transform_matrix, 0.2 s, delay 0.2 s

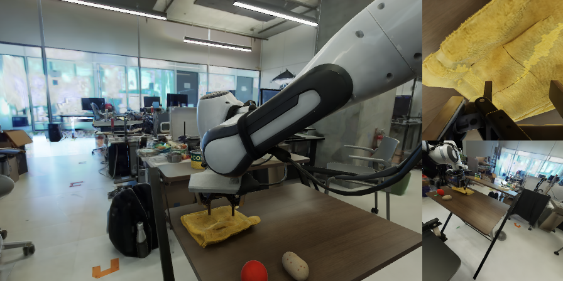R 774 253 44, 21 -18 -96, 51 86 -5, 64. Camera 262 514 355, 90 -40 -17, -40 -92 2
matrix: -0.836 0.509 0.207 0.774 0.478 0.859 -0.182 0.253 -0.270 -0.053 -0.961 0.044; gripper: 0.064

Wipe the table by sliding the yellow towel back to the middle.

matrix: -0.795 0.541 0.274 0.788 0.518 0.841 -0.159 0.264 -0.316 0.015 -0.949 0.021
